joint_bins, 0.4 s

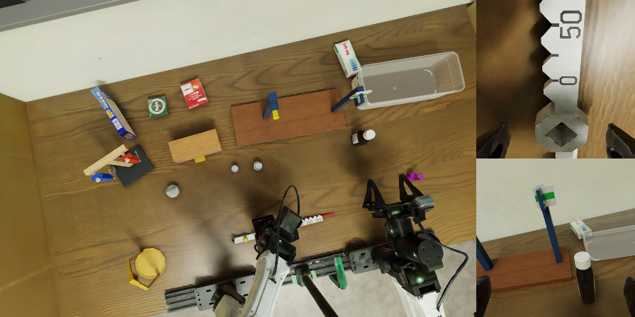R joints 5 1 2 -5 7 12, 244 -253 197, 100 -4 -8, -6 -97 -23, 95. L joints -47 89 43 -46 -1 43, 154 96 33, 0 4 -100, -100 0 0, 63. Camera 330 135 935, 9 -1 -100, -22 -97 -1

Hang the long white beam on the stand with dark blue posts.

128 128 128 128 128 128 255 128 133 123 138 128 128 167
